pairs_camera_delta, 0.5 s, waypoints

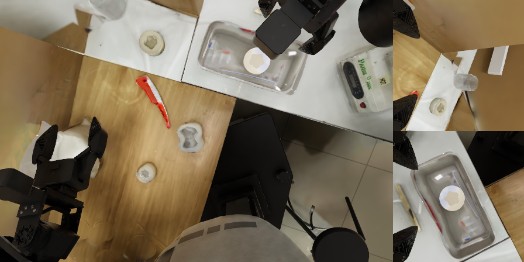R 185 -211 518, 3 -3 100, -73 -69 0, 92. L -270 -28 539, -8 -85 52, 98 -18 -13, 92. Camera 700, -12 11 -99

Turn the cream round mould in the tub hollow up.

R: position x=-44 y=+14 z=+26 rotation rx=+2.8 ry=+7.3 rz=-25.3
